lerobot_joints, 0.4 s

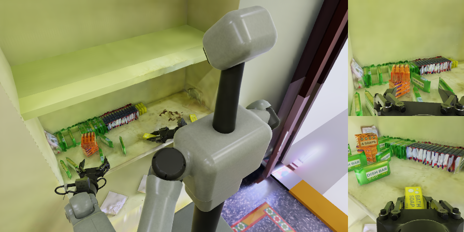R joints -30 44 -43 128 59 -22 41, 428 64 21, 70 57 -44, 63 -77 0, 37. L joints 134 -47 -87 -127 -57 4 27, 355 369 125, 89 -37 -27, -39 -92 0, 89. Camera -353 424 926, 62 -42 -66, -55 -83 0
{"right_j1.pos": -30.2, "right_j2.pos": 43.9, "right_j3.pos": -42.7, "right_j4.pos": 128.4, "right_j5.pos": 59.3, "right_j6.pos": -21.9, "right_j7.pos": 40.7, "right_grip.pos": 42, "left_j1.pos": 133.6, "left_j2.pos": -46.9, "left_j3.pos": -87.1, "left_j4.pos": -126.5, "left_j5.pos": -56.7, "left_j6.pos": 4.4, "left_j7.pos": 26.5, "left_grip.pos": 99}

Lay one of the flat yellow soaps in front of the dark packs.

{"right_j1.pos": -29.6, "right_j2.pos": 43.4, "right_j3.pos": -44.7, "right_j4.pos": 127.1, "right_j5.pos": 58.1, "right_j6.pos": -20.0, "right_j7.pos": 39.6, "right_grip.pos": 71, "left_j1.pos": 133.6, "left_j2.pos": -46.9, "left_j3.pos": -87.1, "left_j4.pos": -126.5, "left_j5.pos": -56.7, "left_j6.pos": 4.4, "left_j7.pos": 26.5, "left_grip.pos": 100}
